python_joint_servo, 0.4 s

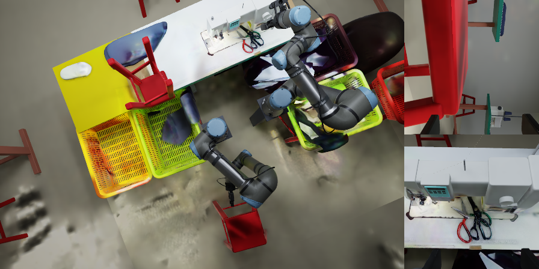R joints -73 -54 -112 -79 83 14, 368 -262 1147, 47 0 -88, 2 -100 1, 87. L joints 114 -170 -124 -71 -45 91, -535 320 504, -94 34 -4, -5 -2 100, 88. Camera -145 281 2401, 10 1 -100, -40 -91 -5
right.servo_j([-1.266, -0.936, -1.950, -1.377, 1.457, 0.253])
right.gripper.move(0.087)
left.servo_j([1.983, -2.960, -2.163, -1.241, -0.788, 1.590])
left.gripper.move(0.088)

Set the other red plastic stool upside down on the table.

left.servo_j([1.760, -3.129, -2.003, -1.174, -1.334, 1.574])
left.gripper.move(0.087)
